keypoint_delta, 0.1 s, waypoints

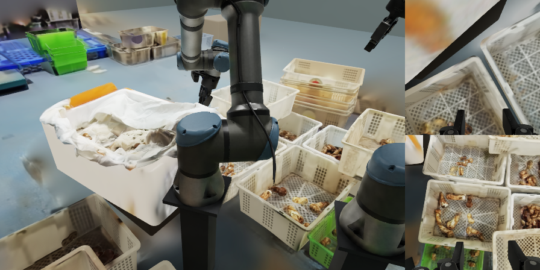R 564 227 946, -27 93 23, 64 0 77, 50. L -7 582 1220, -30 95 -2, -22 -5 97, 44. Camera 979, 0 52 86, 100 0 0

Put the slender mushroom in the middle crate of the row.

R499500501506502502500502495 L451432490519506488505500504
